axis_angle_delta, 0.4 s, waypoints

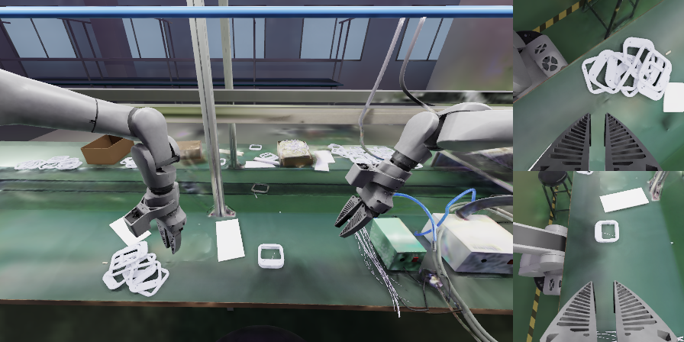R 336 -238 161, 0 41 -91, 100 0 0, 32. L 326 287 93, 7 12 -99, 59 80 14, 24. Base. Camera -117 24 627, 86 0 -51, 0 -100 0

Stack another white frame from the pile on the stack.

right position: 0.0 0.0 0.0; rotation: -0.81 0.42 0.40 0.1; gripper: 3.3
left position: -1.8 8.8 -3.0; rotation: 0.21 0.12 -0.97 14.0; gripper: 2.4
